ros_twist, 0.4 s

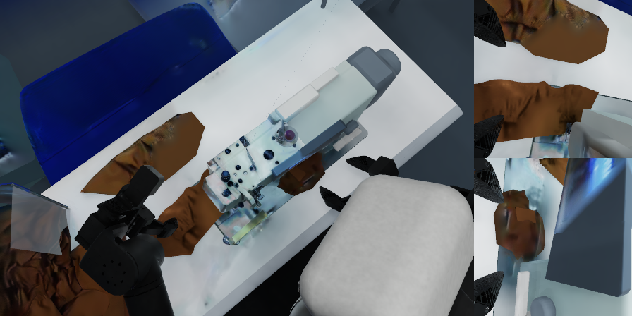R 232 -230 69, 74 8 -67, 10 -100 -2, 92. L 426 146 71, 7 -42 -91, -98 -18 0, 92. Camera 180 108 1071, 22 -17 -96, -62 -78 0

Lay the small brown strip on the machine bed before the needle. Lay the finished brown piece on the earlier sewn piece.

right_twist: {linear: {x: 0.036, y: 0.091, z: -0.004}, angular: {x: -0.05, y: 0.01, z: 0.00}}
right_gripper: {position: 0.092}
left_twist: {linear: {x: 0.000, y: 0.000, z: 0.000}, angular: {x: 0.00, y: 0.00, z: 0.00}}
left_gripper: {position: 0.092}
